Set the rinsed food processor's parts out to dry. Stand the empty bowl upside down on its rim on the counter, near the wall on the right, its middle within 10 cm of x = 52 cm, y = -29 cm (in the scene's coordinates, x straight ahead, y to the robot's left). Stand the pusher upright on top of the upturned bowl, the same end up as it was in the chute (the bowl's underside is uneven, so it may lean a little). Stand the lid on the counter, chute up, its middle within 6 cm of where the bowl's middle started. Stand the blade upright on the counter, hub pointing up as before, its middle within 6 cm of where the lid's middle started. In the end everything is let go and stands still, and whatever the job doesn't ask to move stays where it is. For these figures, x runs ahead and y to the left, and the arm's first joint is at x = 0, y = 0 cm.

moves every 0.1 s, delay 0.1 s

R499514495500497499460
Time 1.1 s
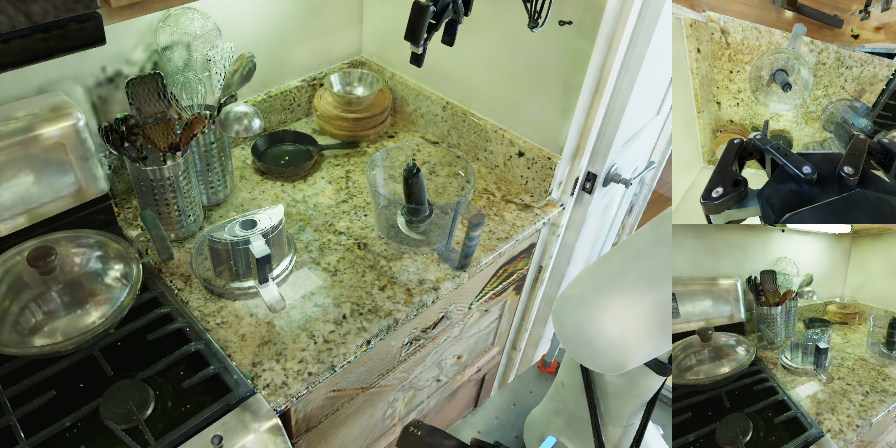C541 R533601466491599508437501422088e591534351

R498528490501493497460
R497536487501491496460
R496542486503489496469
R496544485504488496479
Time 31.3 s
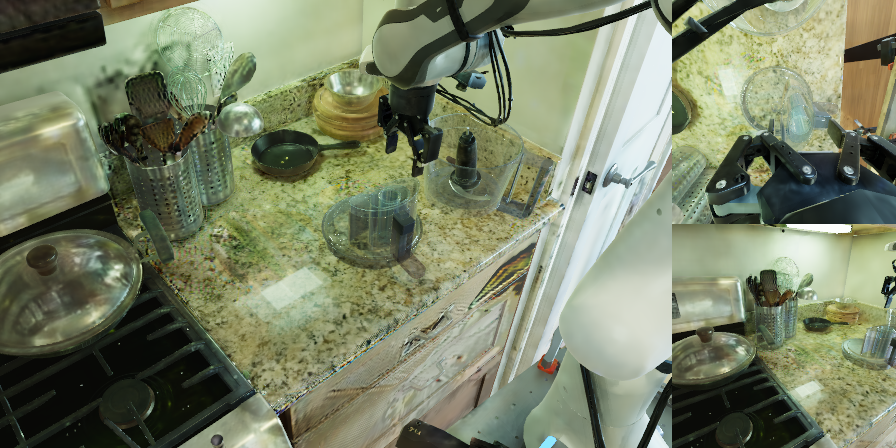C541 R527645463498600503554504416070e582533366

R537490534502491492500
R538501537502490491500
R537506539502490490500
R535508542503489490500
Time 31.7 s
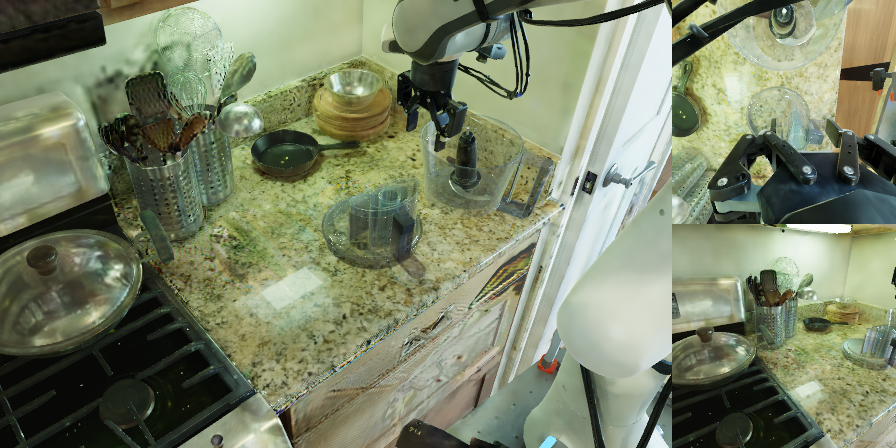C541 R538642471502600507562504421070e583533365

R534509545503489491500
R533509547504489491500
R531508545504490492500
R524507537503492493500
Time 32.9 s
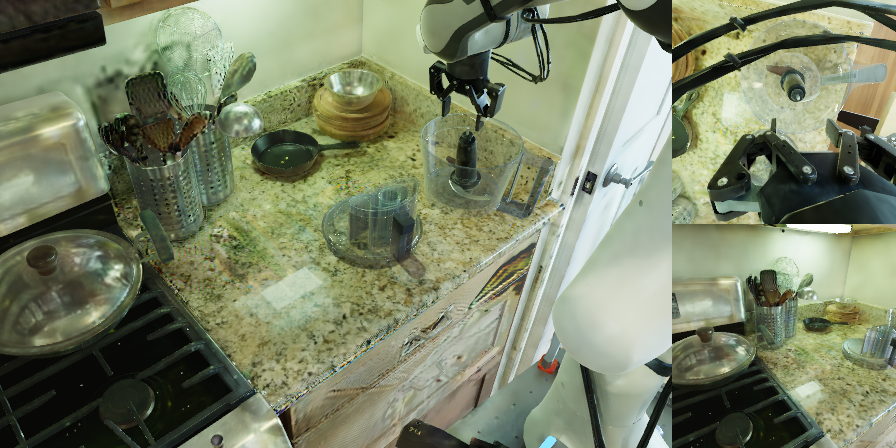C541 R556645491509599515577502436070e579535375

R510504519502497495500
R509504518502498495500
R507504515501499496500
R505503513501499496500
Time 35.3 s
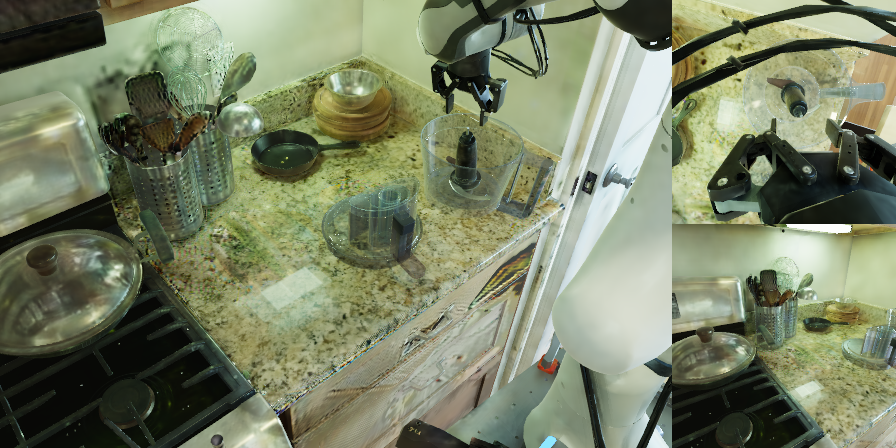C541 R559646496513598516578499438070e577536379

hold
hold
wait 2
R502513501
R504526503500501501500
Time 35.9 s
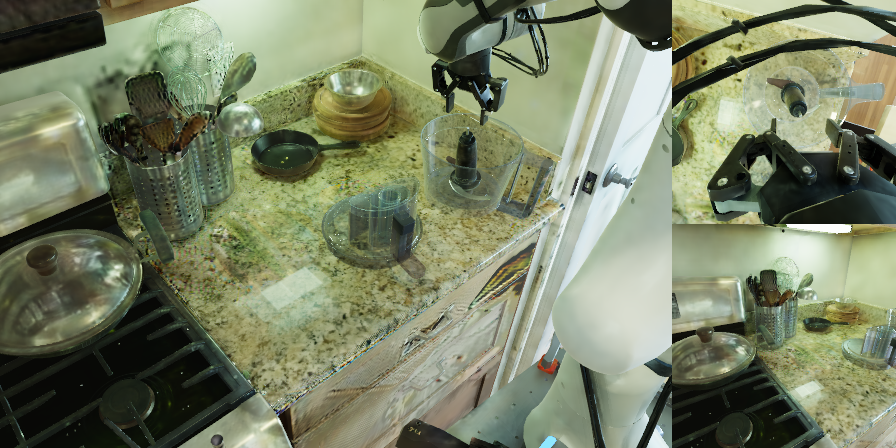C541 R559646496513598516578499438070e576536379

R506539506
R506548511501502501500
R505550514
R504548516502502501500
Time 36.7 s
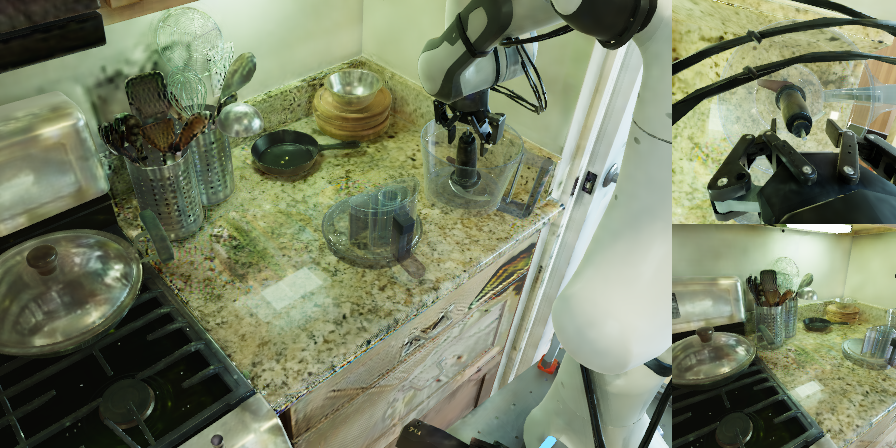C541 R563665497515598514576497435070e571539388

R500509510502500502500
R500507510502500502500
R500506510502500502500
R500507510502500502500
R500507510502500502460
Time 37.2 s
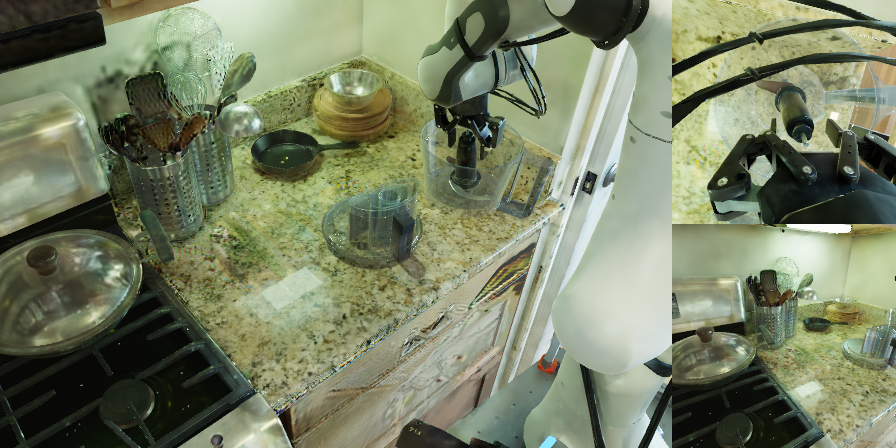C541 R563666497515598514576497435070e570540389

R500507510502500502460
R500506508501500502460
R500505506501499501460
R499502504500499501460
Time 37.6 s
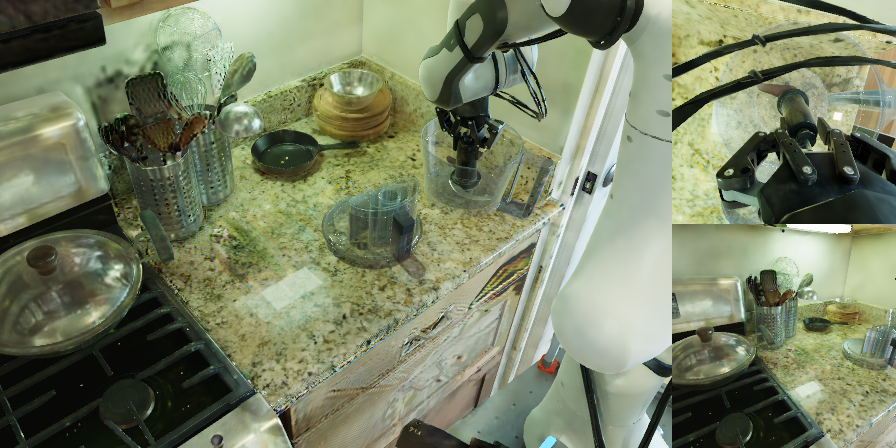C541 R563667499514598516576500435041e570540390

R498501503500499500460
R498501502500499500460
R498501502500499500460
R498501502
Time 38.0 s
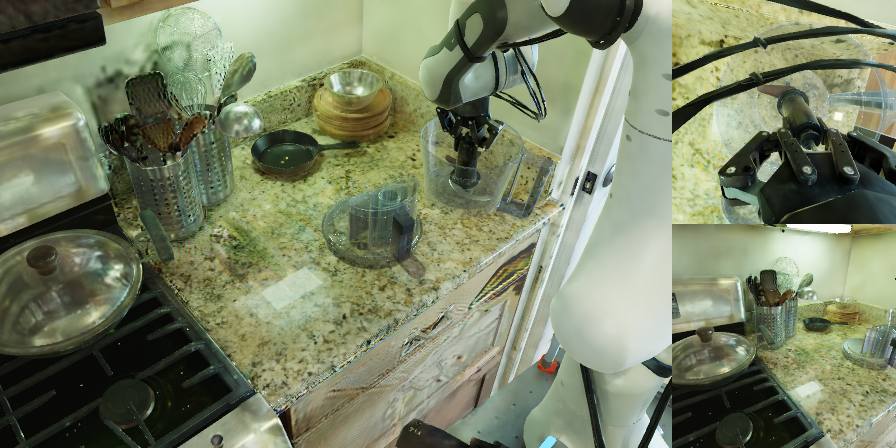C541 R563667499513598516576500435041e570540390

R499501502
R499501502
hold
hold
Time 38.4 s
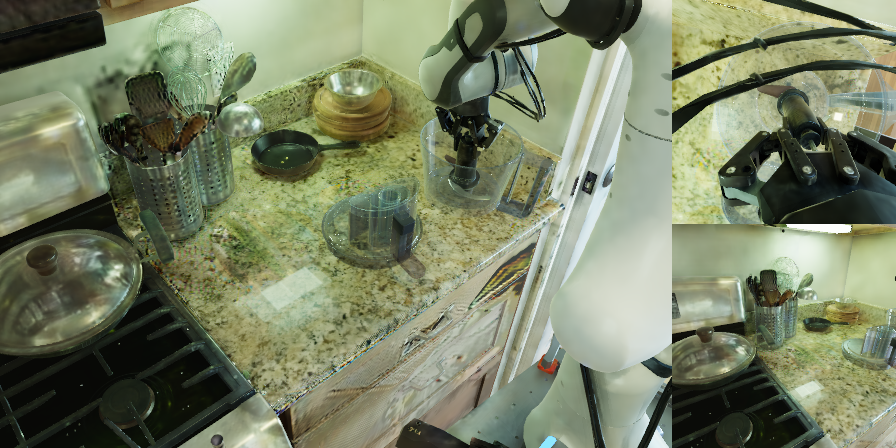C541 R563667499513598516576500436041e570540390

R499500500
R499499499
R499497499
R499489497
R498481496
R496467493
R495454490
R494442487
R495434484
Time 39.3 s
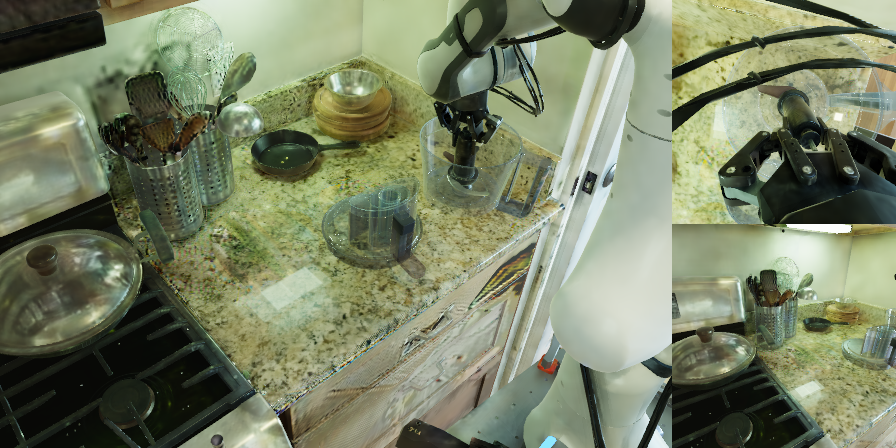C541 R561662500513598516577500436041e571539388

R497425483
R501420483
R503422484
R505428485499503499490
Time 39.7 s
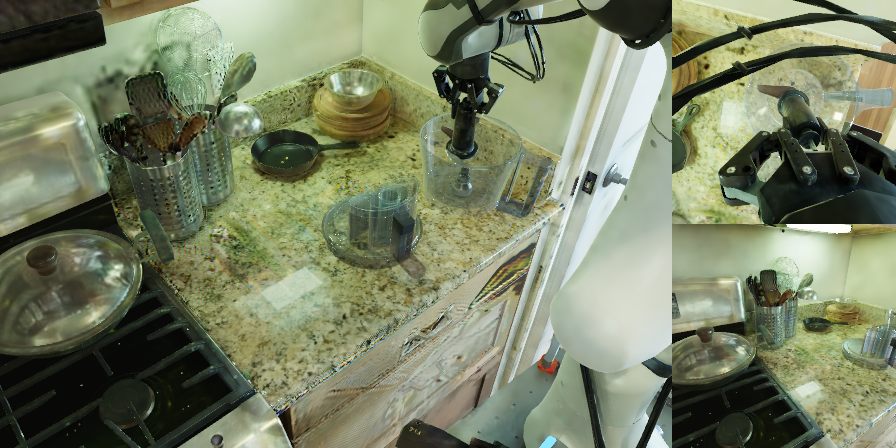C541 R559643500511598517578502437041e576536380

R506449485499503498490
R507468486499503498490
R507483486499502497490
R507490486499502497490
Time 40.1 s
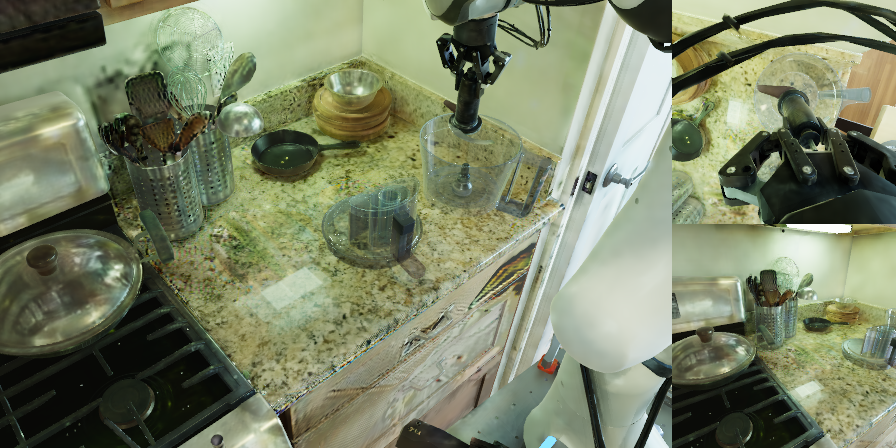C541 R559633499511598517578503437041e579535376

R506491487499503497490
R506491487499503498490
R505490488
R504491491
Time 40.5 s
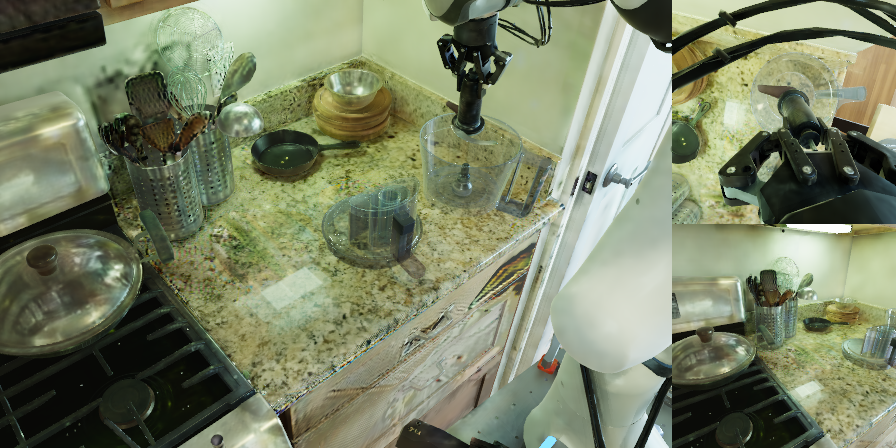C541 R560632497513598516577500436041e579535375

R503494494
R503498496
R501502498
R500504499
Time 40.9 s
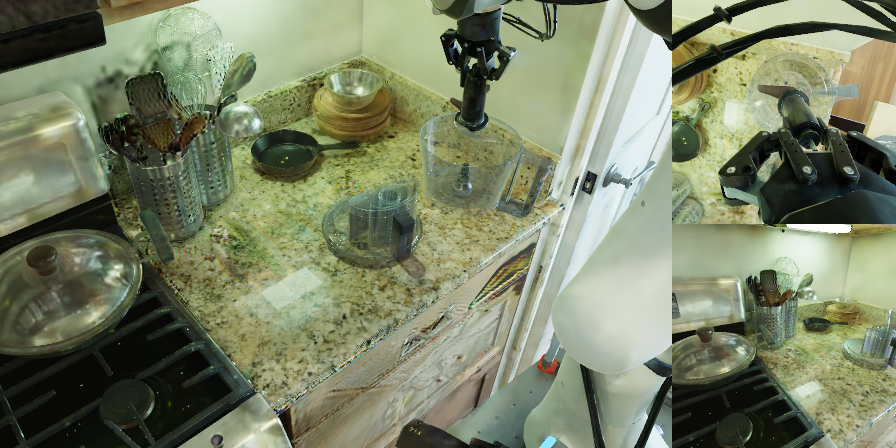C541 R561630496513598516576501435041e581534373

R499503501
R499502502
R499500503
R500500504
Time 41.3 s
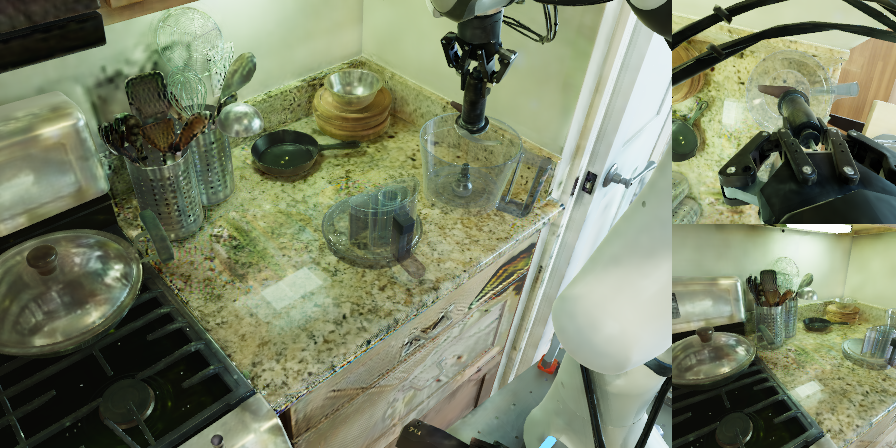C541 R561630495513598516576500435041e581534373

R500500504
R500500504
R499500504
R499500504
R499500503
R500500503
R500500502
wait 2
R488501493499501500490
R476501484499502500490
R475501483
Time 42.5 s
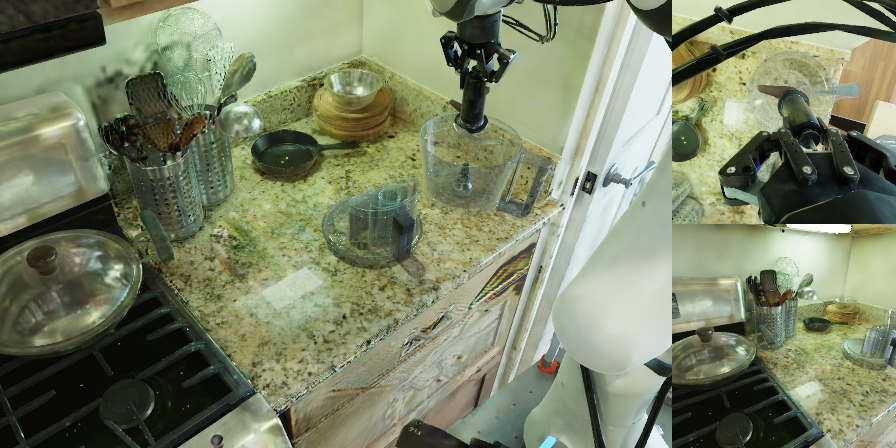C541 R559630495513598516576501435041e581534373

R469501475498503501490
R467501469497503501490
R465500463496504502490
R474498467496503501490
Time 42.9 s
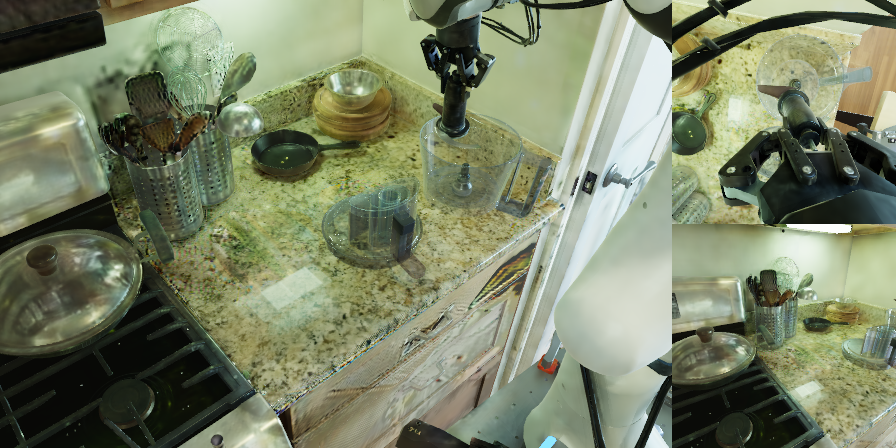C541 R548631491512598516574502433041e580534372

R474497465496503502490
R472496463496504502490
R467497458496504503490
R473497463496504503490
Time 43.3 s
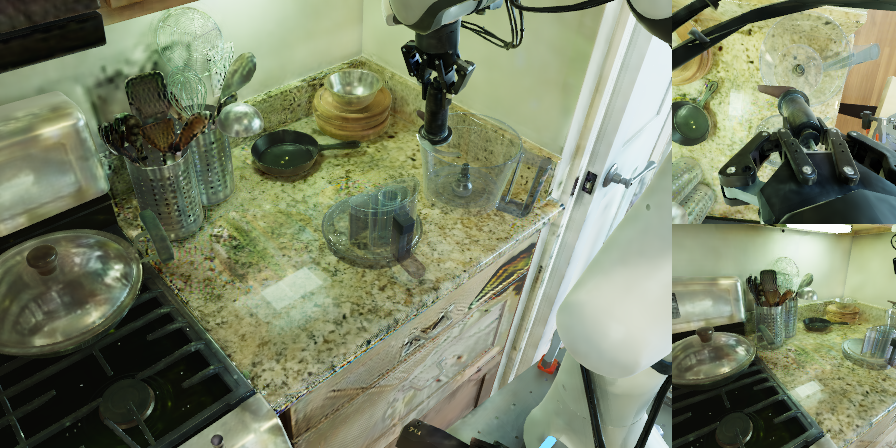C541 R539631485512598515572502431041e579534370

R472497462496504503490
R471497461495504503490
R467498458495504503490
R474498463496504502490
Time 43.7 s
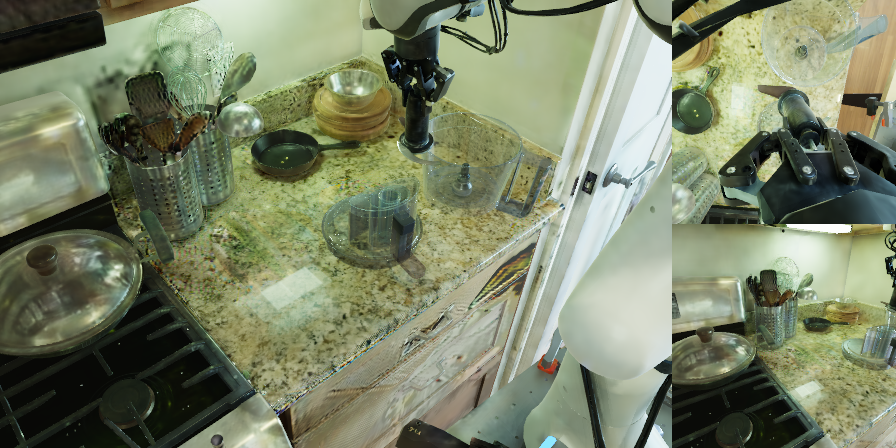C541 R529631479510599513570502429041e579534369

R473498462496504502490
R472498461495504502490
R467498458495504503490
R475497464495504502490
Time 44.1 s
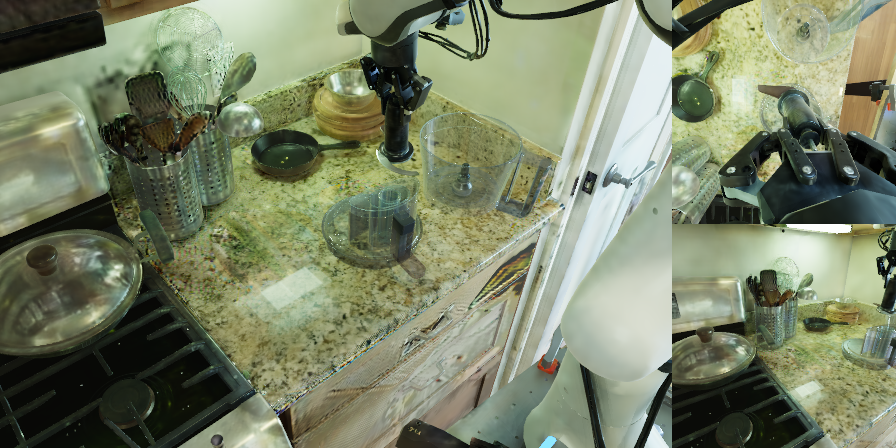C541 R519631472509599512568503427041e578534368

R474497464495504502490
R473497463495504502490
R468497460495505502490
R475496466496504502490
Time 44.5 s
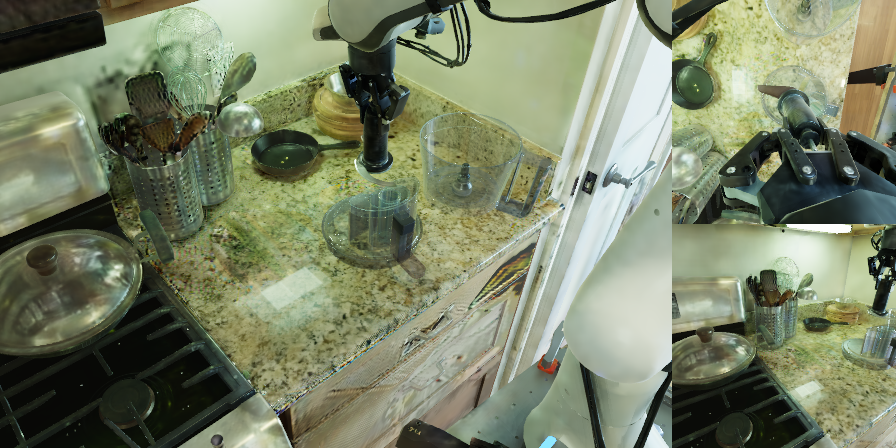C541 R510632464507599510565503424041e577534367

R474496465496504502490
R472496465495504502490
R468496462495504502490
R475496468495503501490
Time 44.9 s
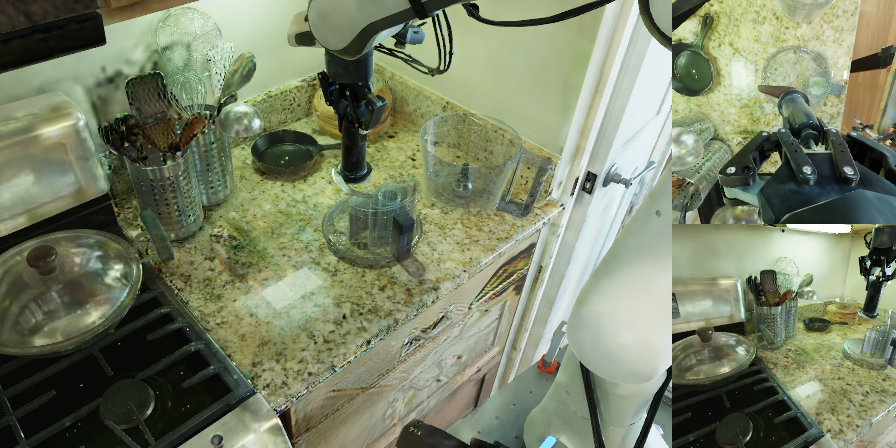C541 R500632457505600509563504423041e576534366

R473496469495504500490
R471496469495504500490
R465497466495505501490
R472498472495504500490
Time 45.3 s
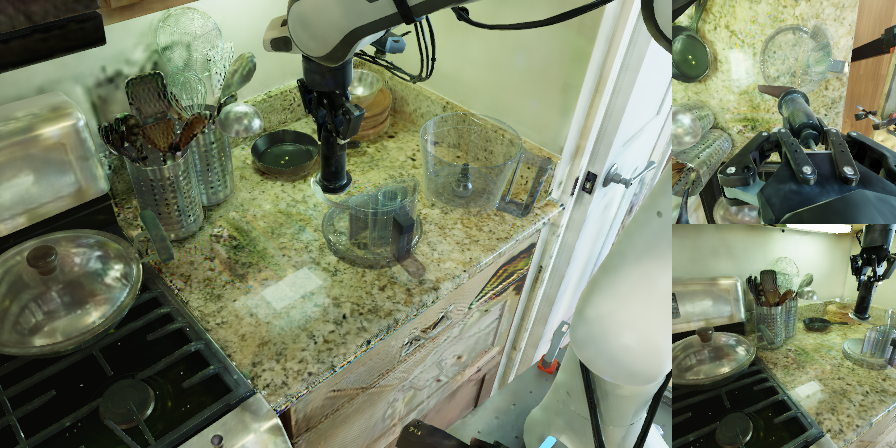C541 R491631450503600507561504421041e575534366

R471499471495504500490
R469499471495504500490
R464499468495505500490
R472499473495504500490
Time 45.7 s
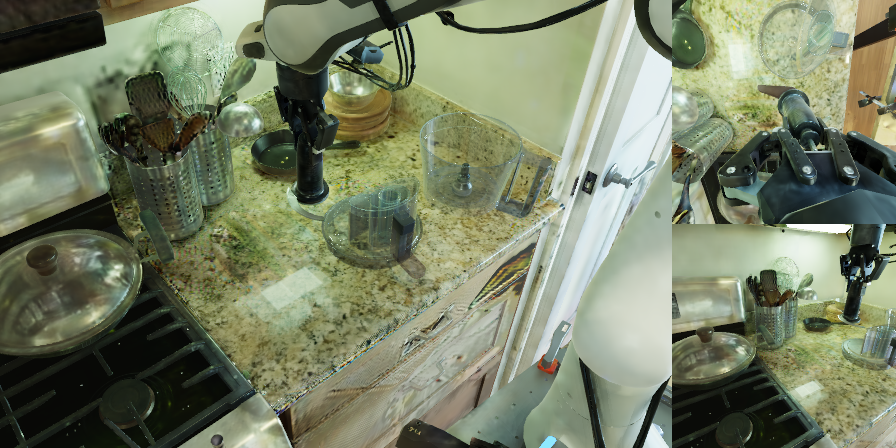C541 R482631443501600506558504419041e572534366

R470502473495504500490
R469505473494504500490
R464507470494504500490
R471506476495503500490
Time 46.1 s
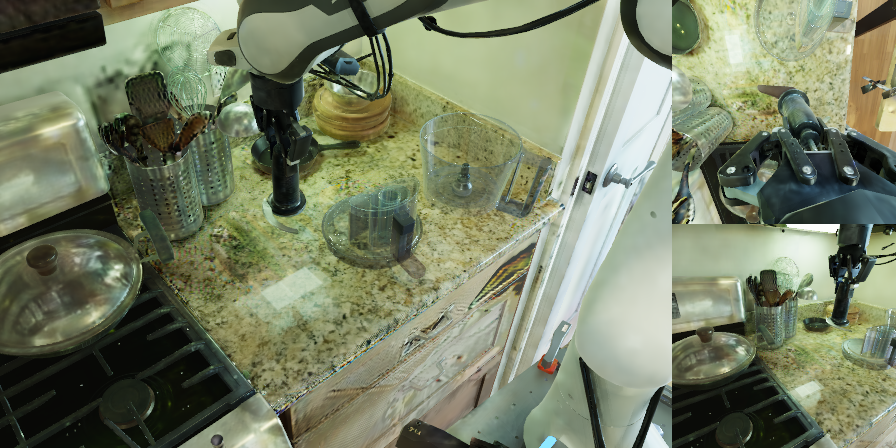C541 R473633436500600504555503417041e568535367

R475517483495502499490
R479528490496502499490
R479538494496503500490
R481546499496502500490
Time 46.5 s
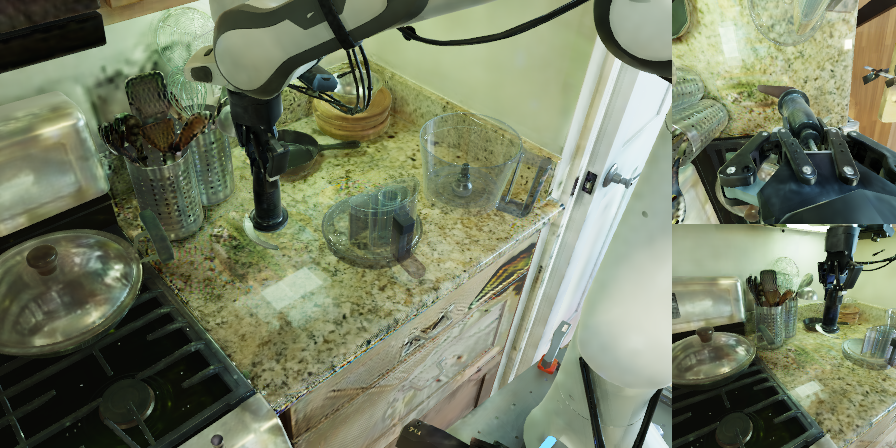C541 R467639433501600502554501416041e563536370

R483549501496502500490
R487549503496501500490
R490535502497501500490
R491534503497501501490
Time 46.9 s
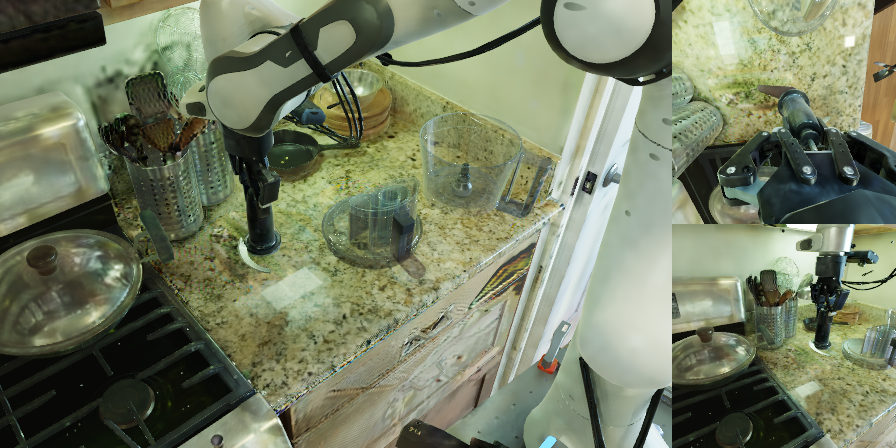C541 R463654435502600501554500416041e555539375

R492534505497501501490
R492535506497501501490
R494529505497501500490
R495526505497501500490
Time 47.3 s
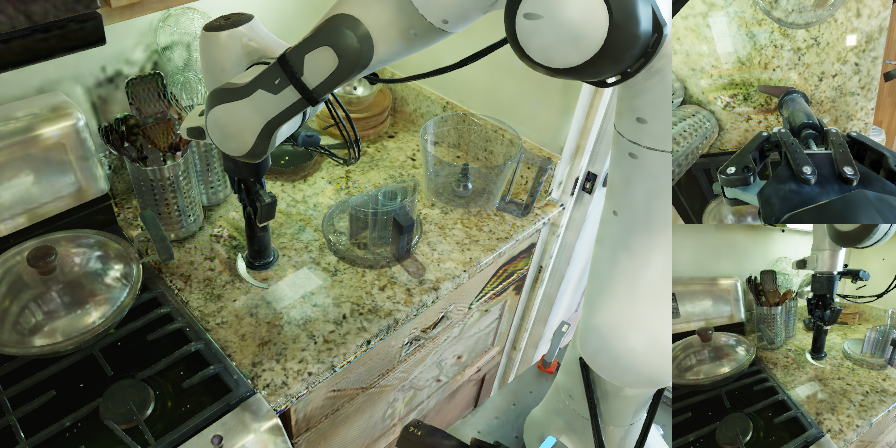C541 R462664436502600500554499416041e550542379

R495522505497501501490
R495519505
R496517504
R496514503
